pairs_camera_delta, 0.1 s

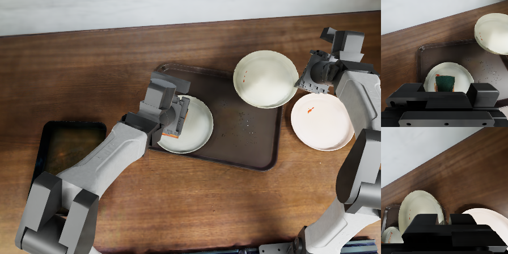R 302 -117 886, -12 -23 97, 92 33 19, 1. L -51 -14 877, 26 -25 93, 93 32 -18, 38. Camera 884, -2 -36 -93

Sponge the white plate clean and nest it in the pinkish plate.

R: position x=+64 y=+43 z=-24 rotation rx=-3.2 ry=-2.8 rz=-3.2 grip=-1 | L: position x=+0 y=-10 z=+6 rotation rx=+2.5 ry=+0.3 rz=-1.8 grip=-38
